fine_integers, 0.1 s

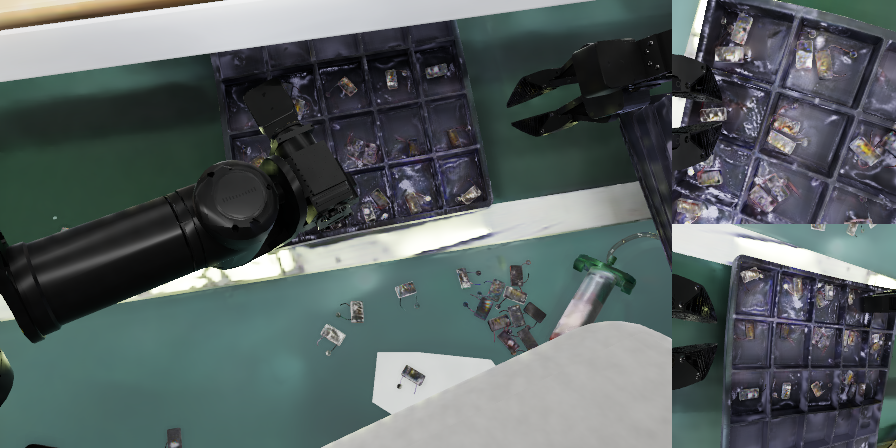R 518 -254 153, 25 49 -84, 94 10 34, 20. L 454 16 66, 22 -8 -97, 31 -94 15, 19. Camera 151 50 861, 33 -5 -94, -16 -99 0
51788,-25353,15312,-18372,-22353,-8456,1985,45379,1564,6604,29673,5039,3171,1928

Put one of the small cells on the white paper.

51790,-25345,15307,-18356,-22356,-8450,1932,45496,1428,6315,29640,4984,3215,1864
